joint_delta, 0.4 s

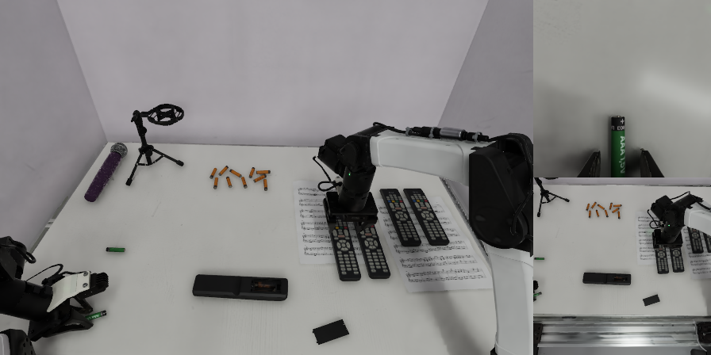R joints 33 119 96 -65 1 32, 341 -180 74, 3 -1 -100, -4 100 -1, 62. L joints 23 66 19 -44 32 91, 142 366 14, 18 -48 -86, -93 -37 1, 32. Camera -176 7 670, 76 0 -65, 1 -100 2

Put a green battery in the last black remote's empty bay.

R500476507473502501499 L500500501517486499499
